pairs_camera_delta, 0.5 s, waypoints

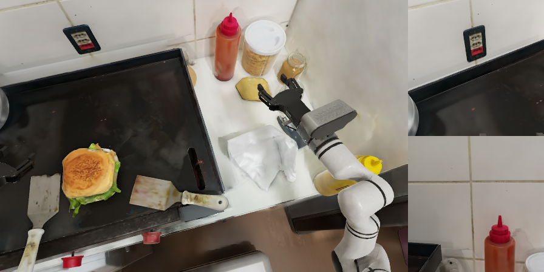R 174 -130 674, -41 -73 54, 90 -40 14, 62. L -427 45 611, 14 -56 82, 97 24 0, 59. Camera 893, 0 -35 -94

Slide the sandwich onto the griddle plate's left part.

L: position x=+42 y=+27 z=-1 rotation rx=+8.9 ry=-5.6 rz=+25.1 grip=-18
